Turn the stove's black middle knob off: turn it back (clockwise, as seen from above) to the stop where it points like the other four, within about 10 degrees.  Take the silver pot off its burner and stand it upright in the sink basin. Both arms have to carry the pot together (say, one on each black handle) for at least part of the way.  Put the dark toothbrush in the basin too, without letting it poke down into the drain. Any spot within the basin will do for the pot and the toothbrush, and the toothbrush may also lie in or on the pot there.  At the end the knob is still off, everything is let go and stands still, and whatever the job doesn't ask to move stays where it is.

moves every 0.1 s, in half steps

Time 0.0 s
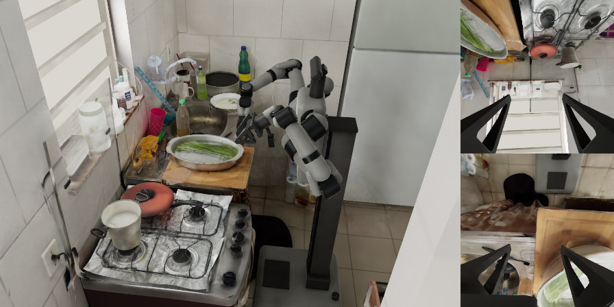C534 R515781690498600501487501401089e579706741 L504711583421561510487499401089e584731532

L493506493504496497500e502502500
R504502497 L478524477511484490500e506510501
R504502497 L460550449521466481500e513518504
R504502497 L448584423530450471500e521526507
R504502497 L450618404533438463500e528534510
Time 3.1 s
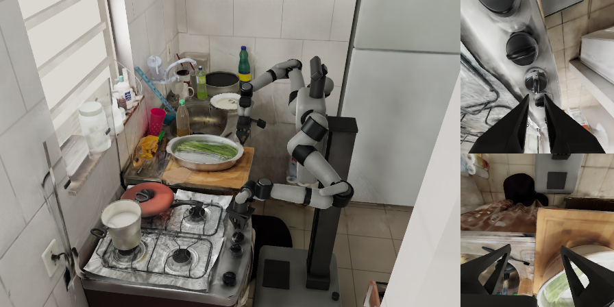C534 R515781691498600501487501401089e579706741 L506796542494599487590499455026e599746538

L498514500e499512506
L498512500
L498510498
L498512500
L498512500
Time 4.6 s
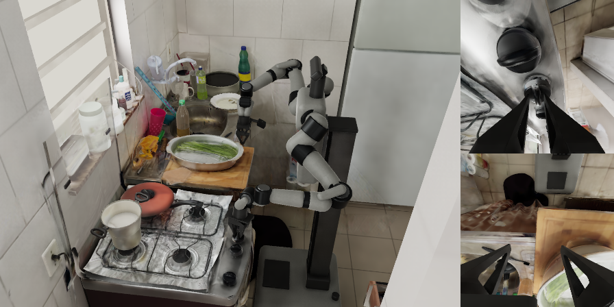C534 R515781691498600501487501401089e579706741 L505803542493599486590500456025e599749540

L500500500
L502500500
hold
L502496500
L502490500
L502492500500500500483
L500494500500500502483
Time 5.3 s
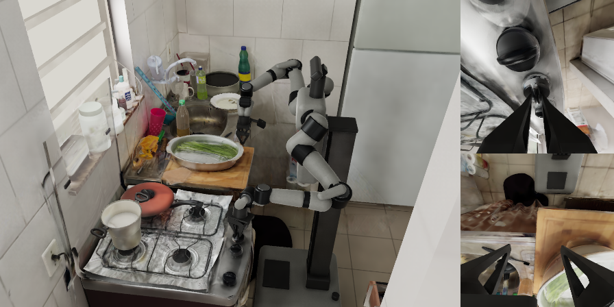C534 R515781691498600501487501401089e579706741 L505803541493599486590500456017e599749540

L500498502500500500492
hold
hold
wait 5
L500498500500508502500
L498498500500516502500
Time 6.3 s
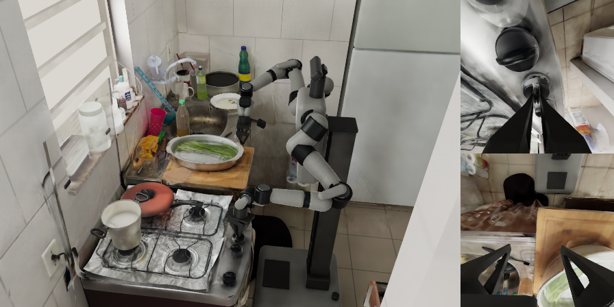C534 R515781691498600501487501401089e579706741 L505803541492599486589500454011e599749540

L500498500500526500500
L500500500500534500500
L500500500500538500500
L500500500500538500500e488504500
L500498500500538500500e484506500
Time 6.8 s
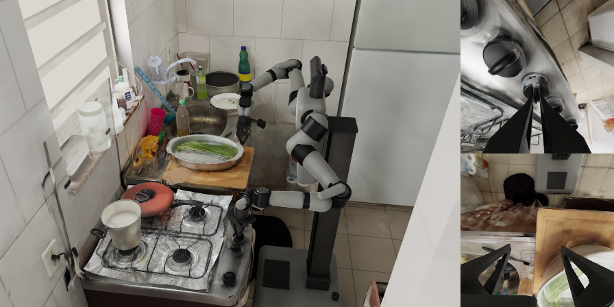C534 R515781691498600501487501401089e579706741 L505803541489599488573500431011e597747538

L498500498500538500500
L498500498498538500500
L498500500498540500500
L500502500500540498500e478506499
L500502500500538498500e476512503
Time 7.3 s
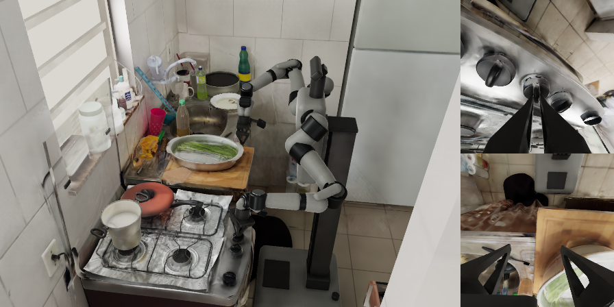C534 R515781691498600501487501401089e579706741 L505802542486599493542499409011e592746536

L498500500500536502500
L498500500500538502500
L498500500502538500500
L498500502502538500500
L498500500500536500500
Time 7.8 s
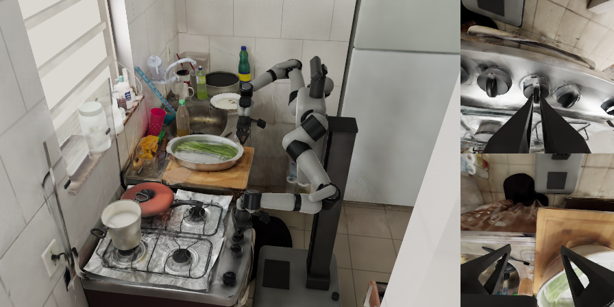C534 R515781691498600501487501401089e579706741 L505802542484599498510499401011e587747537

L496500503500532500500e487490492
L498502500500528500500
L498500500500524500500
L500502500500522500500e500458476
L500502500500522500500e499442468
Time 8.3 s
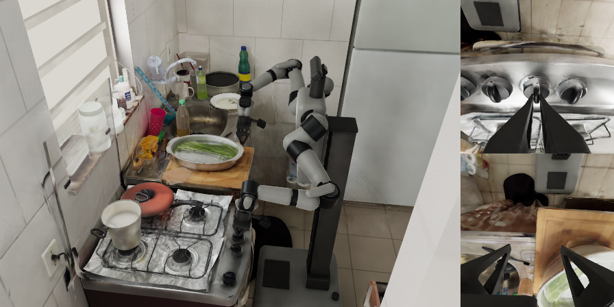C534 R515781691498600501487501401089e579706741 L505802542484599502488500401011e586743534

L500502500498520498500
L500504500498514498500
L500504500498508500500
hold
hold
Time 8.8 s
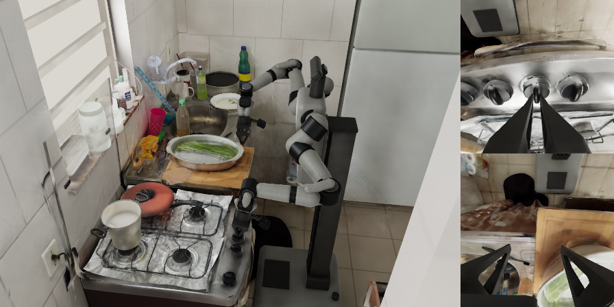C534 R515781691498600501487501401089e579706741 L505802542484599503480499402011e585738531

hold
hold
L498500500500500500531
L498500500500500500531
L500502498500500500520
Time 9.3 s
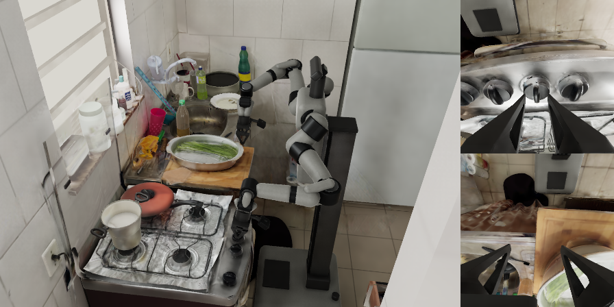C534 R515781691498600501487501401089e579706741 L505802542484599503479499402039e585737531

hold
hold
hold
hold
L500476498
L497452496
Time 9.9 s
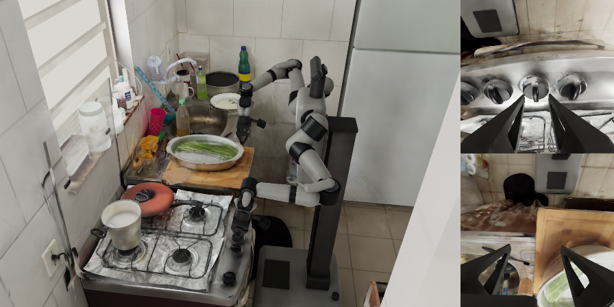C534 R515781691498600501487501401089e579706741 L505800541485599502479499402041e585737531

L491436495
L488436498
L494462499
L496484501
L503498504
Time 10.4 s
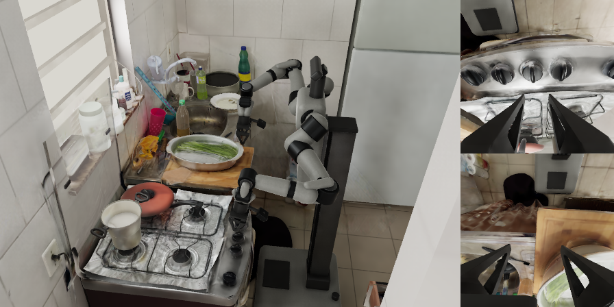C534 R515781691498600501487501401089e579706741 L503790540483599502479498402041e583736531

L504500501
hold
hold
L496500501e498500500
L480496501503498506500e494502501
L456490500504494516500e488502500
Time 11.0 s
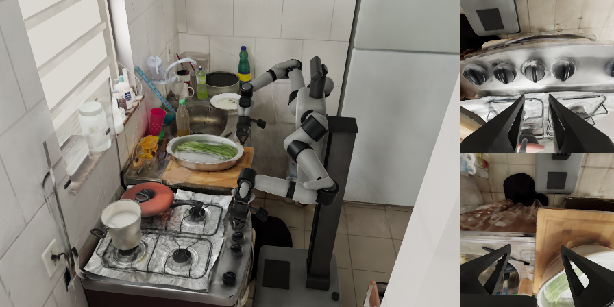C534 R515781691498600501487501401089e579706741 L501790541482598504479500402041e582737531

L429484498506488525500e484502500
L407476498507486531500e476504502
L390466496507482535500e468504503
L373452490508476541500e462502502
L363438488513470545500e458500502
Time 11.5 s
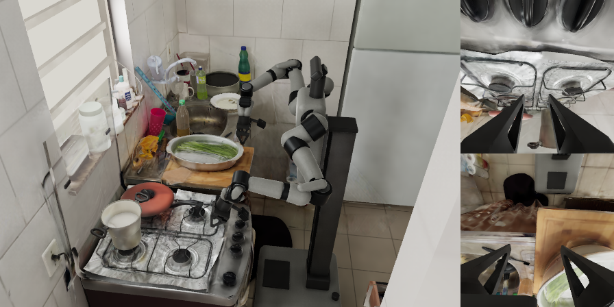C534 R515781691498600501487501401089e579706741 L479785541458590506492502400041e577737531

L360426482515466544500e454498505
L359416476515460544500e448496506
L360406472517456544500e446492506
L368402467520452540500e443486508
L379402461523448533500e439482509
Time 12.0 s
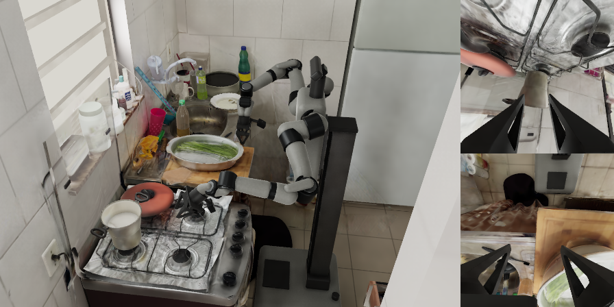C534 R515781691498600501487501401089e579706741 L446767536428569496524520405041e564736533

L389400460524444529500e437478511
L403404460528444524500e439474513
L420414463529444518500e442468515
L436428465530444512500e444464516
L450438475531448506500e446462518
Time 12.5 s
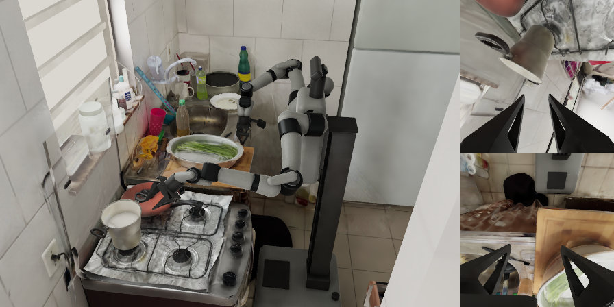C534 R515781691498600501487501401089e579706741 L423747526426561473562548438041e549729536

L461448483533452501500e448458518
L473454492530454498500e452456519
L484462500529458494500e458456518
L493468507527462492500e462456518
L499472510525466490500e468458517
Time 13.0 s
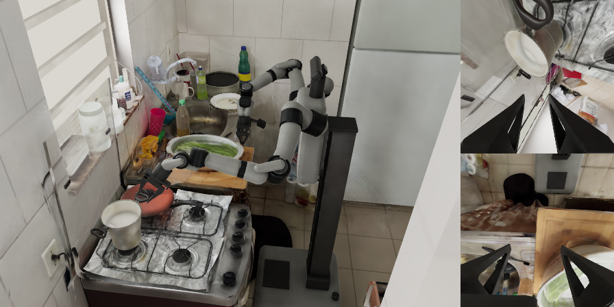C534 R515781691498600501487501401089e579706741 L418740526441573464581555479041e538719541

L504476514523470491500e474462516
L506480513519474491500e478466515
L508484513515480492500e484472513
L508490511511486494500e489480508
L505492505506490497500e495488505
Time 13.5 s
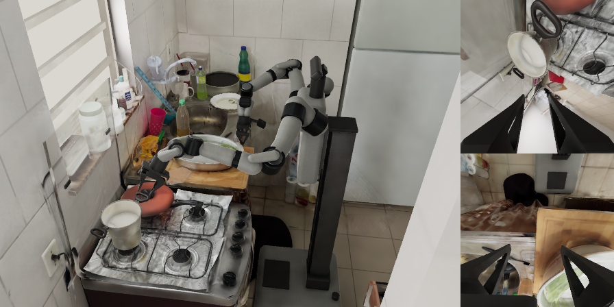C534 R515781691498600501487501401089e579706741 L420736529452581465586551500041e534712544

L504498499502494498500e496494503
hold
L501502496
L503504495
L504502497
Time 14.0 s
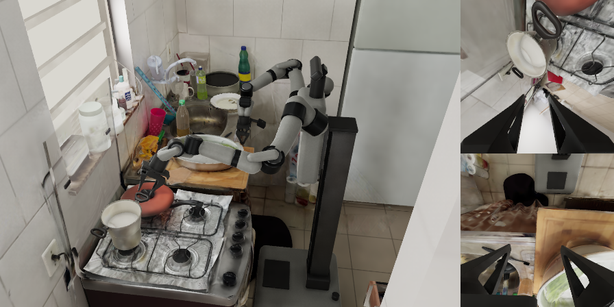C534 R515781691498600501487501401089e579706741 L420736529453581465586550502041e534711544

hold
hold
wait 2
R499490504500502502500 L496510499
R499478508500504502500 L493520497
R501476510500504502500 L492522497
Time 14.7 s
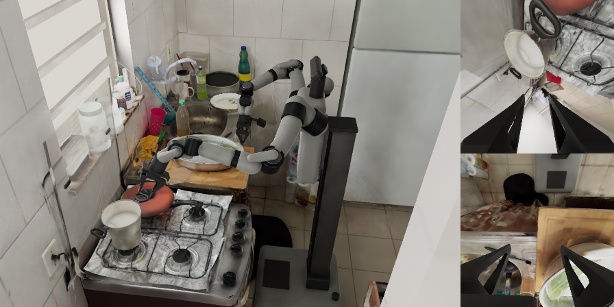C534 R515779692498600501485501401089e581707741 L420738529455582465587550503041e533712545

R499472510501504504500 L490520499
R501472510 L490524499
R501470510500504502500e517496504 L488526500
R500470512501506504500 L488528500
R500468512501506504500 L488526500
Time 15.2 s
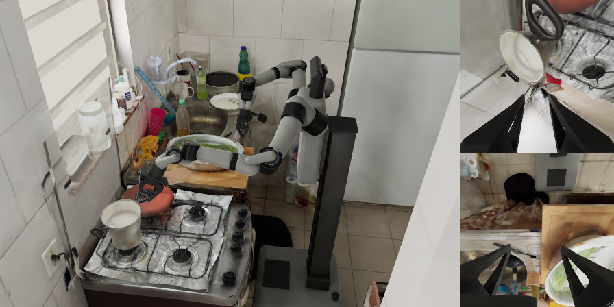C534 R516773695496600501480501402089e586708742 L418744528455582465587550504041e532714546

R497468510501504504500 L488524500
R499474508501502504500 L490522499
R499476510501504504484 L490522499
R498474512501506504484 L490522499
R496470515503504504492 L490524499500502500500
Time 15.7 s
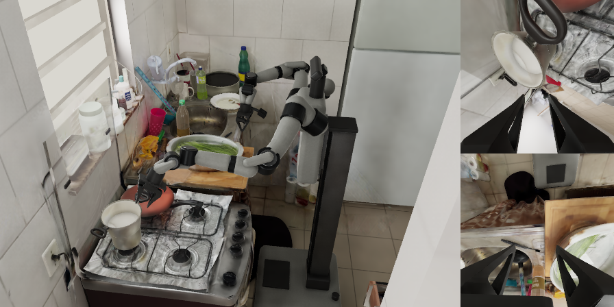C534 R515768697494600502476500403072e589710742 L416749527455582465587550504041e530716548

R496470515503504504500 L488526500
R496470515501506504500 L488524502
R496470515501506504500 L486520502
R494472515501504504500 L488516502
R490474518503506506481 L490516501
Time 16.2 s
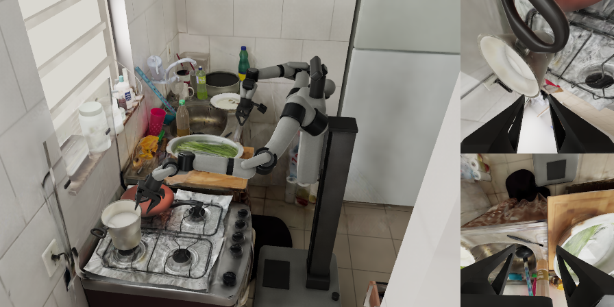C534 R515762700491600503472500404073e592711742 L415756526456583465587549504041e528718551

R489476520503508506481 L490514501
R487478522501508506490 L492514499
R485476524501508506500 L492512499
R487476522503508506500 L490512499
R489476520503508506500 L490514499
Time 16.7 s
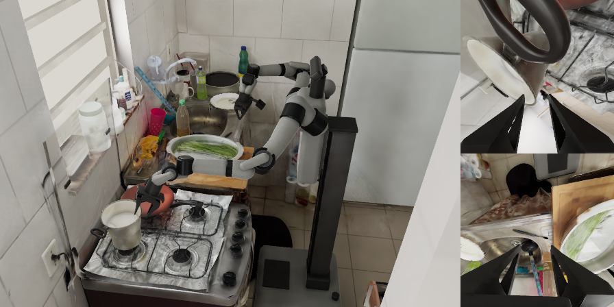C534 R512756706487599506466501406053e593713742 L414761526456583465588548504041e527719553

R489478522503508506500 L490510501
R487478522503508506488 L492506501
R487478520501508506488 L492504501
R487480520501508506493 L494504499
R489482520503508506500 L494504499
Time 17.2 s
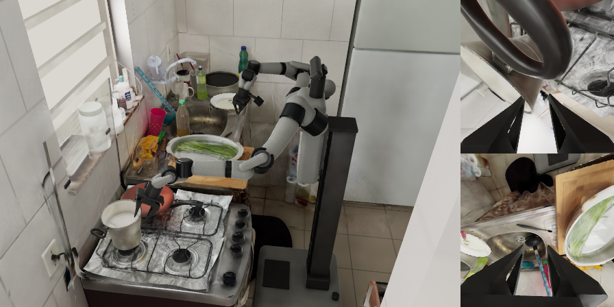C534 R510752710483598507461500408041e594713742 L413764526456583465587548503041e526720555

R490484518503506504500 L494504499
R490486516503506504500 L494504499
R490488516503506504500 L494500501
R492488513 L494500501
R492486515503504504500 L494500501
